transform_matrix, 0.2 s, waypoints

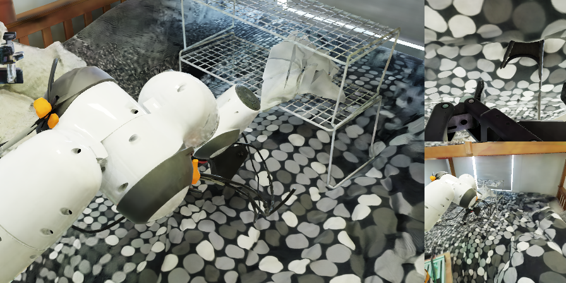R 630 -269 76, 25 52 -82, -90 44 1, 88. Camera -371 -356 898, 81 -2 -58, -2 -100 0
matrix: -0.365 -0.896 0.252 0.630 -0.731 0.444 0.519 -0.269 -0.577 0.005 -0.817 0.076; gripper: 0.088

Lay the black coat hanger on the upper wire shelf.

matrix: -0.359 -0.897 0.259 0.631 -0.725 0.443 0.527 -0.270 -0.588 0.002 -0.809 0.074
